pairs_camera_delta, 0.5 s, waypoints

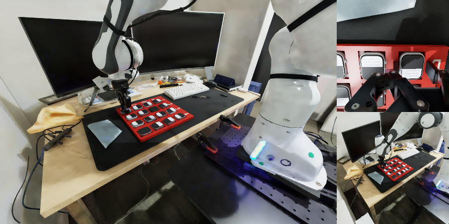R -223 -12 680, 0 86 52, -60 -42 68, 52. Camera 368, 1 -86 -52

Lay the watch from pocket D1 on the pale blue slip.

position x=-4 y=-13 z=-15 rotation rx=+0.1 ry=-0.4 rz=-0.1 grip=-24
